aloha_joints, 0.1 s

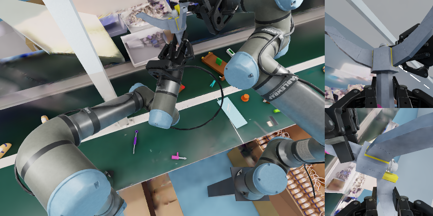R joints -41 -80 -87 -42 86 253, 495 -35 642, 60 64 -47, 9 54 84, 31. L joints -131 -98 -113 50 115 -20, 431 -21 569, 91 -25 33, -38 -81 45, 32. Camera -80 39 1008, 46 1 -89, -1 -100 -2
[-2.291, -1.714, -1.968, 0.877, 2.005, -0.349, 0.36, -0.710, -1.389, -1.521, -0.729, 1.509, 4.423, 0.35]

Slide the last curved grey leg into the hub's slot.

[-2.291, -1.714, -1.968, 0.877, 2.005, -0.349, 0.00, -0.708, -1.382, -1.536, -0.722, 1.505, 4.425, 0.00]
